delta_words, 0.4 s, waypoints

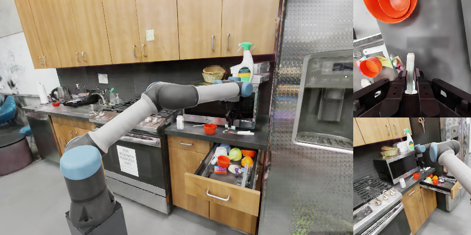R 330 404 1045, -6 100 -7, 69 9 72, 12. Camera 483, -2 31 95, 100 6 0

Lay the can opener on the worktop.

R down 8 close 12
